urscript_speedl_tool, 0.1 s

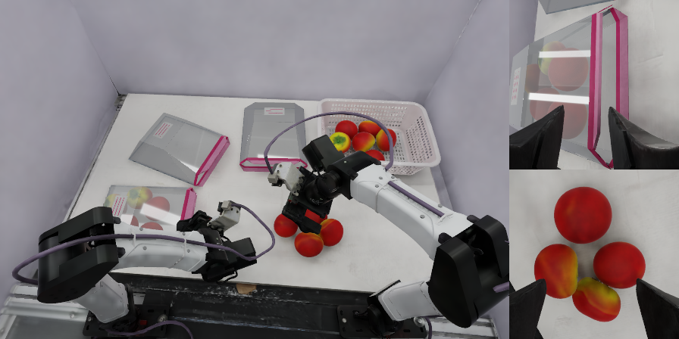R 118 724 365, -39 91 15, 36 0 93, 87. L -194 752 347, -36 34 87, 67 74 -1, 42. Camera 838, -2 82 57, 100 3 0

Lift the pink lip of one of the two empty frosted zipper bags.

speedl(in_tool([0.000, 0.000, 0.000, 0.00, 0.00, 0.00]), a=5) # right
rq_move(10) # right
speedl(in_tool([0.116, -0.001, 0.061, -0.07, 0.24, 0.20]), a=5) # left
rq_move(137) # left
